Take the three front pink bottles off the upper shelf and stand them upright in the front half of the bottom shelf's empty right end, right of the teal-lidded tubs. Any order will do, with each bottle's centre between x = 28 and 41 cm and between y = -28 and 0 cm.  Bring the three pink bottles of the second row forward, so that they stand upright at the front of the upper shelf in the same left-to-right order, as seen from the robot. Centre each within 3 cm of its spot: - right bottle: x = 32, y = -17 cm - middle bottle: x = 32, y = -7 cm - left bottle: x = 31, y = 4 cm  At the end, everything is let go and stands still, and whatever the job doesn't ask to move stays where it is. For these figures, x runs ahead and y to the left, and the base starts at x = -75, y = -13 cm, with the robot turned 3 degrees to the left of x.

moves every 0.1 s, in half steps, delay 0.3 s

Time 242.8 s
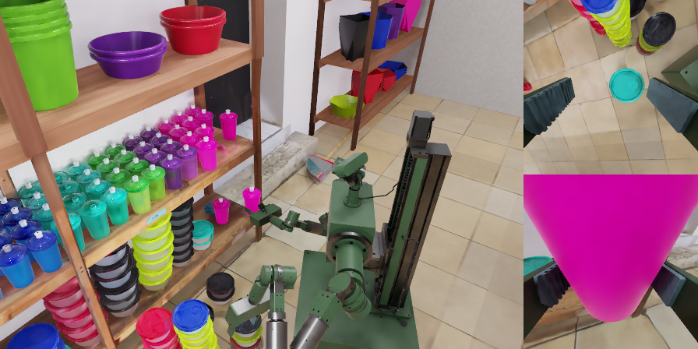C535 R490839658438515577578500562073e598863642 L488794446473596506578518560086e513778379 E467528

R499566517501506499490
R498564521500506500490
R493564525500506500490
R492562527500506500490
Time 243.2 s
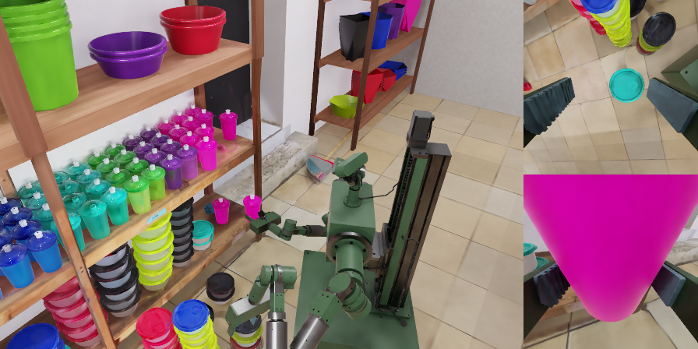C535 R491852661441515580581500559073e602864644 L488794446473596506578518560086e513778379 E467528

R488556534500506500490
R482550542
R474538549
R470526553e482496516
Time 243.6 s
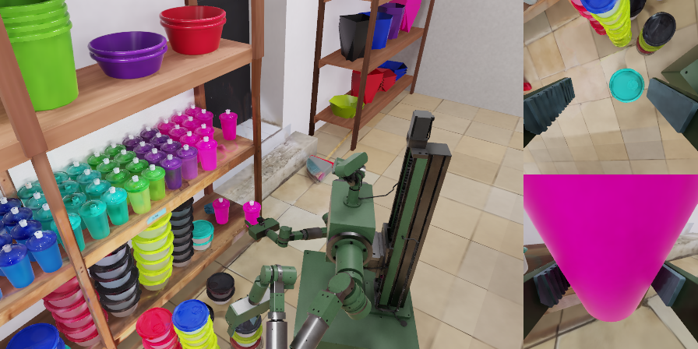C535 R489867667445515582583500555073e602863646 L488794446473596506578518560086e513778379 E467528

R465514560e478494518
R463508560
R464506558
R479502533
